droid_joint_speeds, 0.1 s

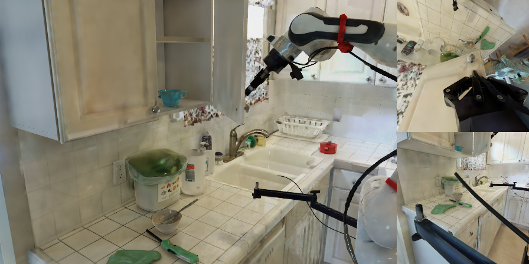R joints 14 -34 -32 -117 10 119 -44, 489 -154 584, 60 25 -76, -40 92 -1, 0. Camera -83 863 736, 60 -76 -25, -79 -62 0

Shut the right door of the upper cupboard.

[0.01, 0.39, 0.35, 0.15, -0.02, 0.36, 0.58, 1.00]
